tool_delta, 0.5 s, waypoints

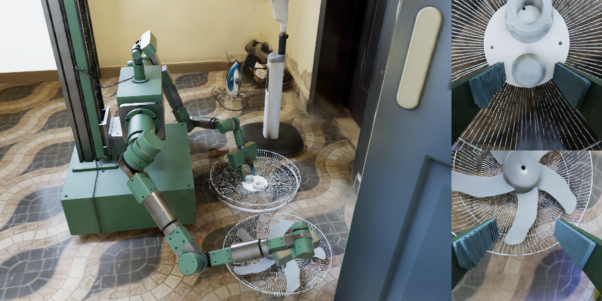R 239 1165 1022, 6 92 38, 90 -21 37, 74. L 110 1281 1652, 23 94 -24, -73 1 -68, 64. Camera 1311, 0 56 83, 100 0 0

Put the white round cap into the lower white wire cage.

R500500501500500499499 L501500491500500500501
